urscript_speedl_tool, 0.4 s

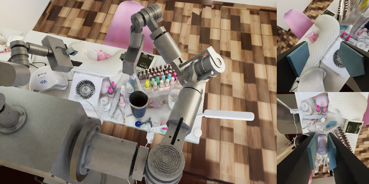R -29 767 571, -9 99 6, 29 -4 96, 16. L -297 799 653, 49 76 41, 42 21 -88, 55. Camera 1049, 0 86 51, 100 0 0

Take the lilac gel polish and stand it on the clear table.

speedl(in_tool([0.079, 0.020, 0.012, -0.11, 0.08, 1.24]), a=5) # right
rq_move(252) # right
speedl(in_tool([0.125, 0.062, 0.052, -0.07, 0.34, 0.45]), a=5) # left
rq_move(108) # left
